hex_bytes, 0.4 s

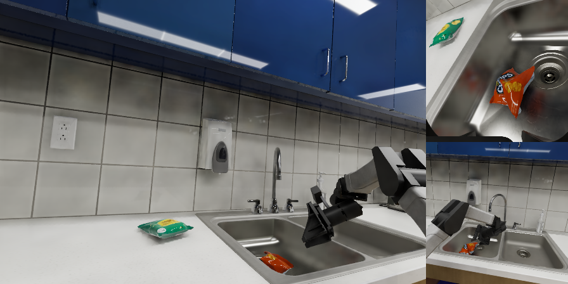R 330 264 695, -83 52 20, 49 53 69, 62. Camera 281, 0 -5 100, 100 -8 0

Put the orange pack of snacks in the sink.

8BF79A7647F77F57F029D
